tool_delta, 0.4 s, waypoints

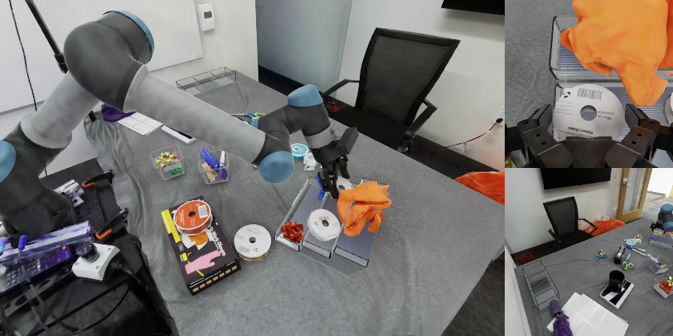R 230 535 501, 42 87 -26, -52 -1 -85, 85. Camera 617, -4 67 74, 100 5 0

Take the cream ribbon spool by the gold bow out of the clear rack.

R502500500500501500500
